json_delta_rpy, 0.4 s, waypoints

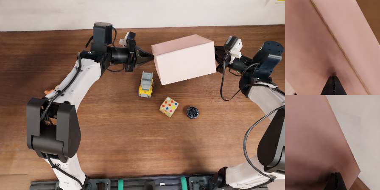R 458 -222 233, 62 78 -7, 76 -57 30, 0. L 435 -17 218, 8 -96 -25, 19 -23 95, 0. Camera 68 27 788, 37 -1 -93, -4 -100 0

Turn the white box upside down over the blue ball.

{"right": {"position": {"x": 0.6, "y": 4.3, "z": -15.7}, "rotation": {"roll": -5.9, "pitch": -10.5, "yaw": 8.6}}, "left": {"position": {"x": 32.5, "y": -22.7, "z": 0.7}, "rotation": {"roll": 7.0, "pitch": -21.5, "yaw": -5.1}}}
